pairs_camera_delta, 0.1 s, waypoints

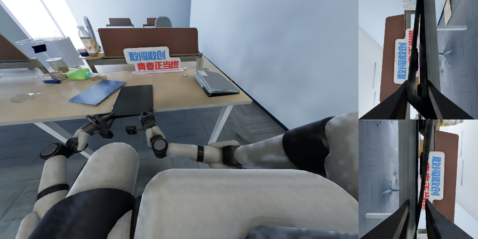R -195 -36 560, -49 -63 61, 0 -70 -72, 19. L -354 -23 535, 52 -61 60, -2 69 72, 24. Base. Camera 383, 0 -69 -72

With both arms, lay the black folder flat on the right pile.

R: rotation rx=+0.0 ry=+0.3 rz=+0.0 grip=-1 | L: position x=-1 y=-1 z=+0 grip=-4 | base forward=+0 left=+0 turn_left=+0.1
